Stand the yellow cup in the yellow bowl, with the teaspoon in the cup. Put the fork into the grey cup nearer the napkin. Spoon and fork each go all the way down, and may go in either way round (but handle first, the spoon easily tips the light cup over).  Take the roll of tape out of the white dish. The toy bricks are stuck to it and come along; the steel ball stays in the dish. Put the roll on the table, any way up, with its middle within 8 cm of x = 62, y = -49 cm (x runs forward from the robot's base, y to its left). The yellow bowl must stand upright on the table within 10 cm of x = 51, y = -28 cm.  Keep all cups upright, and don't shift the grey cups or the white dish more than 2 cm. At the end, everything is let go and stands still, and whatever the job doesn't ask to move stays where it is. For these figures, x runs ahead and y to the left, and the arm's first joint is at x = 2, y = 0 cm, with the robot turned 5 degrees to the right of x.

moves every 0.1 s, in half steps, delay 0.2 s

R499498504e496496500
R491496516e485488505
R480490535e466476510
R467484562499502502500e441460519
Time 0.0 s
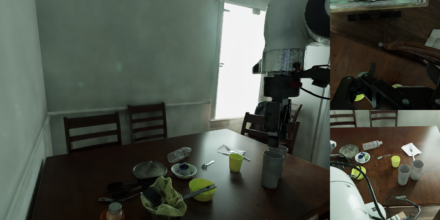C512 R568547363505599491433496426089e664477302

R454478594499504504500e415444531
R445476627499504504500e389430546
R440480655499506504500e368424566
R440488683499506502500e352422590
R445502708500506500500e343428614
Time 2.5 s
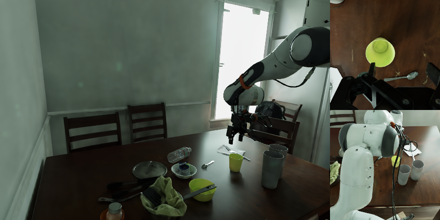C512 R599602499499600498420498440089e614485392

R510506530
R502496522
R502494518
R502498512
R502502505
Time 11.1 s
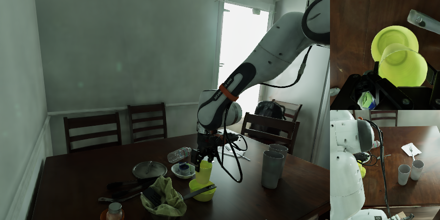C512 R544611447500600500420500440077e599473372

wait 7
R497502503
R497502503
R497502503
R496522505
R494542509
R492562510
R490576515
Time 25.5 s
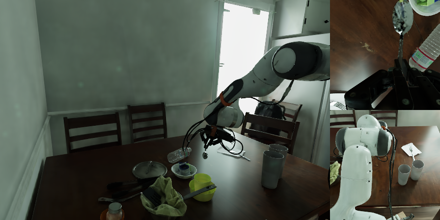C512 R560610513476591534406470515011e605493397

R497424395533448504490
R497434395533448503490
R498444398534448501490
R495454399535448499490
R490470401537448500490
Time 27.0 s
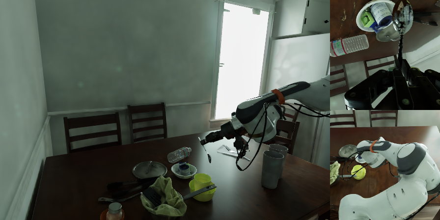C512 R545591475425556534443470423011e666504393

R453504385536444508490
R465502404528456505490
R469502410526458504490
R470502413525460501490
R472504413524462499490
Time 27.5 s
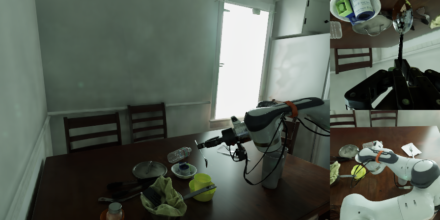C512 R539591464413544523466482408011e678521393

R474504419522466498490
R479504423519468497490
R482506426517472496490
R483506429517472496490
R484508431517474496490
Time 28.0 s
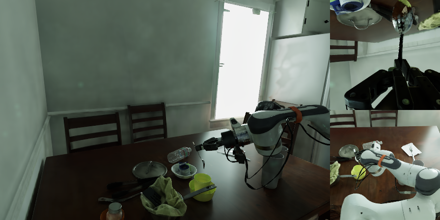C512 R536590458409539515480490403011e682530392

R484508431517474496490
R486508432517474496490
R488510437513478494490
R493510443511482494490e501478496
R493510448510484491490
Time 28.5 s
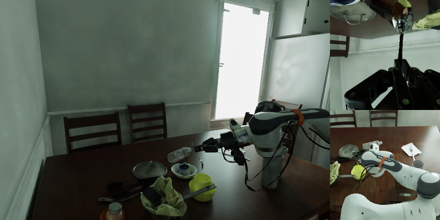C512 R534590454407536510487495401011e683534391

R495512448508484490490
R493510448508484490490
R493510448506484490490
R496508455506488491490
R502508468504492491490
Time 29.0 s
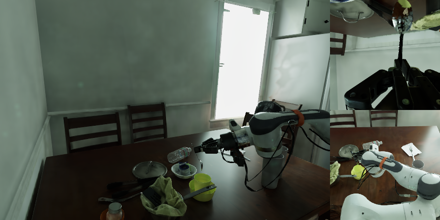C512 R533590452407535508491498400011e684535391

R507508483504496491490
R509506495501498492490
R508504501
R505502504
hold
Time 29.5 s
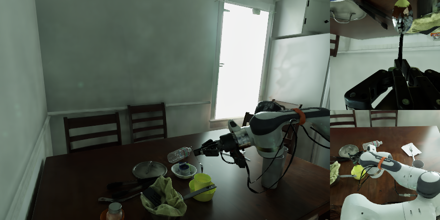C512 R533591447408538504495500400011e683532390

hold
hold
hold
hold
hold
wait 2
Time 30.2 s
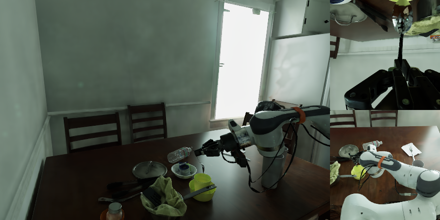C512 R533591447408539504495500400011e683530390

hold
hold
R499520502
R504542501
R506568502
R507584505
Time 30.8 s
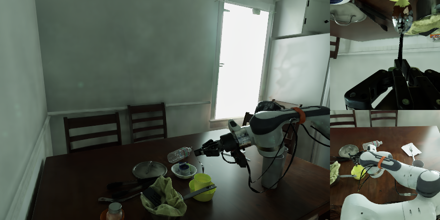C512 R533592447408539504495499400011e683531390

R504590506506500502490
R501592507507500503490
R499582508507500503490
R496574509507500503490
R494558509508498501490
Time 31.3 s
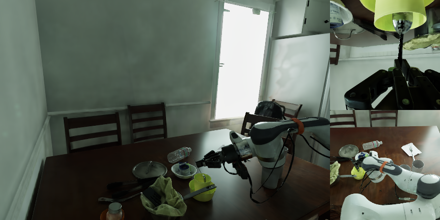C512 R536606447408539504494496400011e684538391

R493546508508498501490
R493532506509498499490
R494522504509498499490e490510509
R495516502507498499530
R495514502507498499530
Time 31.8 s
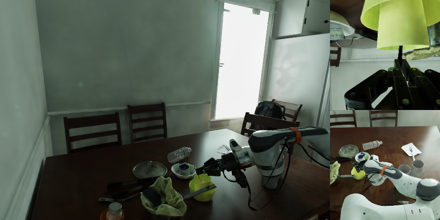C512 R536613447407537505494497400011e684546391

R495512502505498498529
R495512502505498498520
R495512502505498498510
R497510501
R499508502
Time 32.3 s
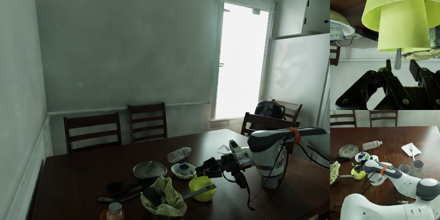C512 R536614447407537504495499400040e683546391

R502504501
hold
hold
hold
hold
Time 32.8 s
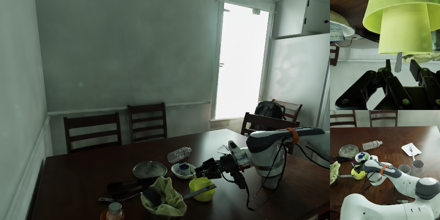C512 R535615448408538504496500400040e682546392

hold
R520486497
R541472495
R564454497497504497500
R578438492495506496500
R564442497486514488504
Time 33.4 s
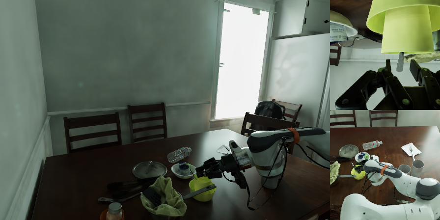C512 R537614449408538506494501400040e683545391

R542452502476522480500
R514470508470530473507
R492482514468532468500
R482490519467534463507
R480492524467536463500
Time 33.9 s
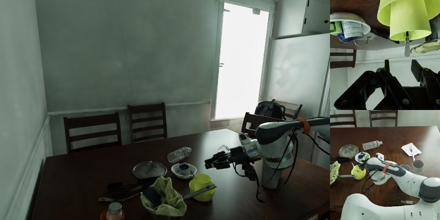C512 R546607453411542516479491403046e686533387

R484492528470538462506
R489490532470538462500
R493490538469540464506
R495486545471542465500
R496486548471542465508
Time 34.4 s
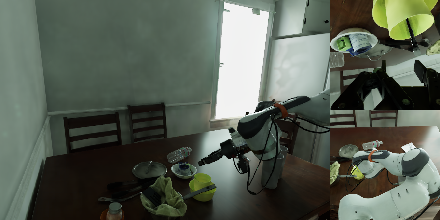C512 R541607457424561524455478413055e665509397

R495486550471544465500
R494484547470544467507
R492480546470544468500
R490474546469544470506
R489470543471544471500
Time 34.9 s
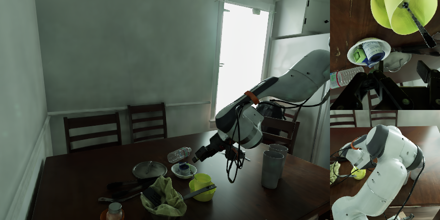C512 R538608463444578528431475432064e635487394

R486470540470546473506
R485478533467546476500
R489496528463546474506
R495516528462546472500
R503538531462546470506
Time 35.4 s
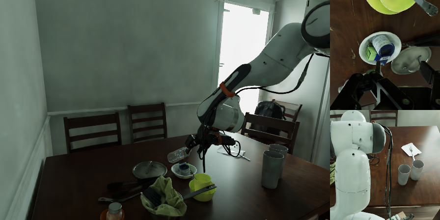C512 R533602472465590526413479456072e604477380

R503554536463546468500
R502570539465542469500
R502580539468538472500
R504582538472532474500
R510574530478524478500
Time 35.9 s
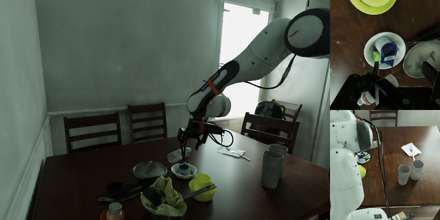C512 R529600476483597515402486483078e593480378

R514566525482520480500
R517560517484518481500
R518558514484516481500
R517556511484516481500
R518556509484514481500
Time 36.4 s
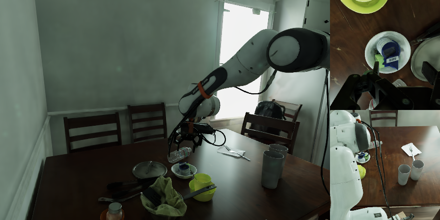C512 R527606481491599508400491496078e587488384

R520558510486514481500
R522554509488512482500
R526550506489510485500
R527544502491508486500
R529540498493506486500
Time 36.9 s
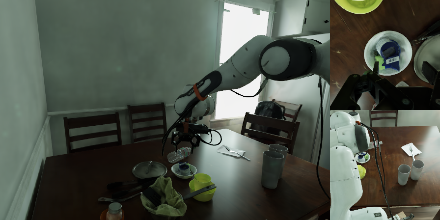C512 R525609483494600504400494502078e585493387

R530540495492506488500
R530540495492506488500
R525536497494504489500
R517524500494502493500
R508512501
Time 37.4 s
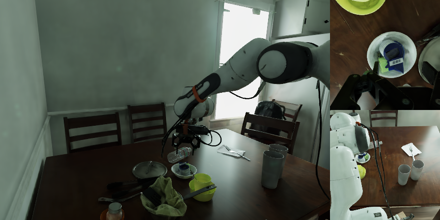C512 R527612483498600502400498504078e584495388

hold
R500494500
R499494497
R498496495
R498498495
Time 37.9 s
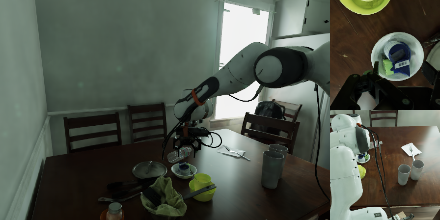C512 R529614484501600500400501505078e583498390

R499498493
R500498496
R500498496
R501498496
R501498496
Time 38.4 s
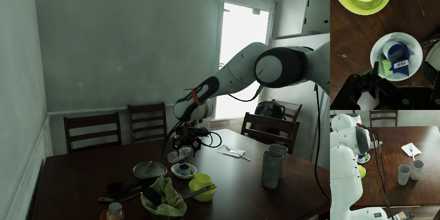C512 R528614483500600500400500505078e583498390

R501498496
R501522498500498494500
R499546497500496489500
R496572499500496483500
R490594504501496481500
R486598509502496484500
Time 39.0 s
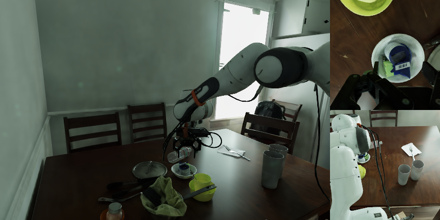C512 R529616482503600499400503503078e583499390

R488594514503496486500
R491574518504498491500
R494556521505500493500
R493532523506500496500
R494518521
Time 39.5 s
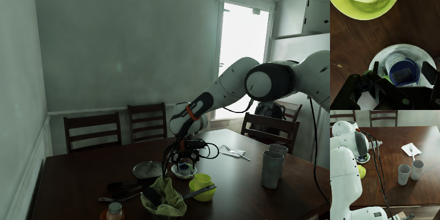C512 R529631480511599498401511501078e579508393

R494510521505500498460
R494508519505502498460
R495510517505502498460
R497512514503500497460
R496512511503500497460
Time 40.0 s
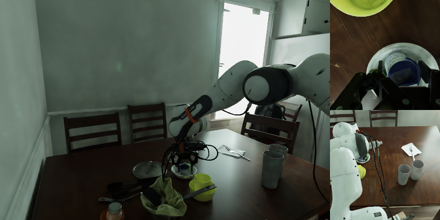C512 R529633482512599499401512501060e578510394

R495512507503500499460
R497512503501500498460
R500512500500500500460
R500512500
R500512500
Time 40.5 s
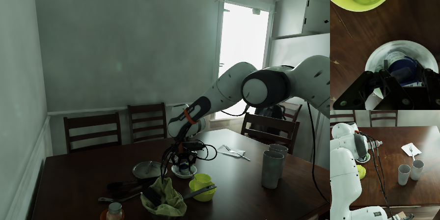C512 R528633483513599500401513501048e577511393

R500510500
R501510498
R501486498
R501460498
R504424501
R507392503
R528390516499500504490
R547402527
R567432537497500507490
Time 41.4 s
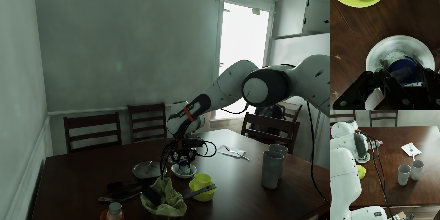C512 R528627485513599501401513501048e578510393

R577460546494498509490
R578476548494496509490e539486520
R569480547496494511490e537494521
R560482550495494513490
R554486554497494514490
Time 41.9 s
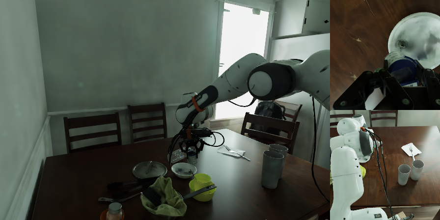C512 R540620495511599502401511504048e584507396

R552494558497496514490
R552500559497496514490
R549514556497496514490
R545526555497496514490
R525518536497496512490
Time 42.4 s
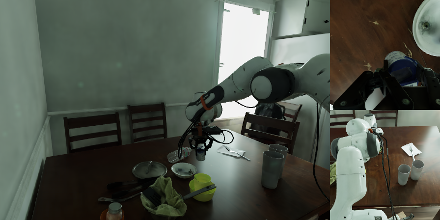C512 R553620506507600502400507503048e589510401

R512526529497494512490
R502526522497494512490
R498526521497496512490
R495514517497496512490
R494512515499496513490
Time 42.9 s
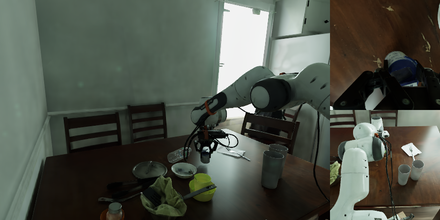C512 R561628512506600501400506503048e593518405

R493508512499496513490
R491506512500496511490
R491506512500496511490
R489504511500496511490
R489502511500496511490
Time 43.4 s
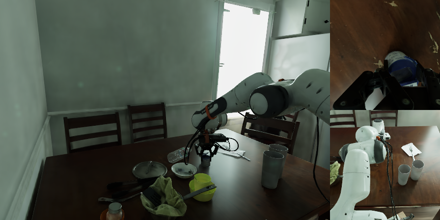C512 R562633514505600500400505503048e594523407

R488508508500496511490
R489514506500496511490
R490514504500496511490
R490512503500498511490
R488512502498498510490
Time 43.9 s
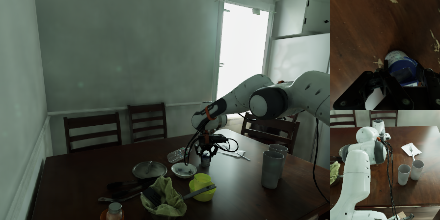C512 R562634515505600500400505502047e594524408

R488512502498498510490
R488512502498498510490
R489512500498498510490
R489512500498498510490
R489512500498498510490
R489512500498498510490
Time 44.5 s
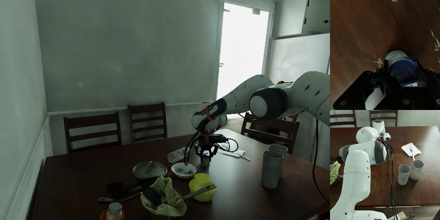C512 R562634515505600501400505502047e594525408

R489512500498498510490
R489512500498498510490
R490512498498498510490
R490512498498498510490
R490512498498498510525
R490512498498498510525
R490512498498498510525
R489508500500498511518
R493494508501496509509
R494484509502498505500
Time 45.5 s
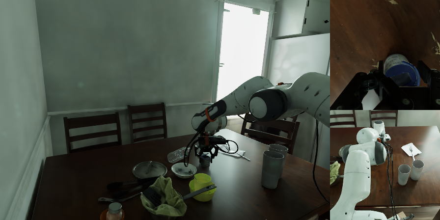C512 R562637514503600499400503503068e594526408

R497482507
R497486501
R497492497
R499496493
R500496494
